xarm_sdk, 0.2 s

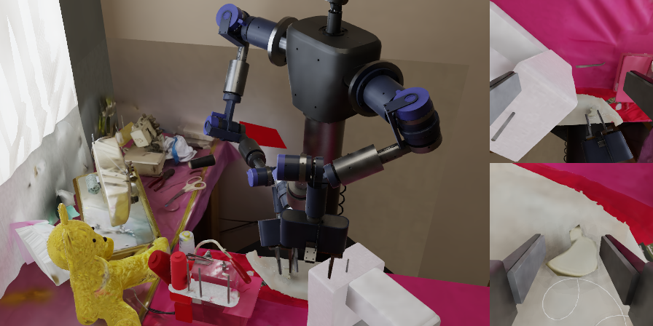R 270 233 47, 24 56 -79, 92 -40 0, 46. L 410 486 334, 0 1 -100, 69 -73 -1, 90. Camera 1116 1241 1359, -46 -69 -56, -83 56 0
right.set_servo_cartesian([270.5, 233.3, 46.6, -180.0, -37.5, 66.6])
right.set_gripper_position(433)
left.set_servo_cartesian([409.9, 486.3, 333.7, -179.6, -0.5, 43.3])
left.set_gripper_position(848)

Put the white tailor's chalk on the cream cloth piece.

right.set_servo_cartesian([270.0, 242.4, 34.3, -180.0, -37.5, 66.9])
right.set_gripper_position(406)
left.set_servo_cartesian([409.9, 486.2, 333.8, -179.6, -0.5, 43.3])
